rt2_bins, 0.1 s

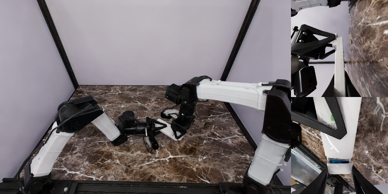R 209 -161 120, -12 7 -99, 78 -61 -14, 54. L 256 -93 101, 8 -100 0, 0 0 -100, 17. Camera -176 -18 657, 77 3 -64, 3 -100 -1

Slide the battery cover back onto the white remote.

0 129 128 128 128 128 128 220 128 128 128 128 128 128 255
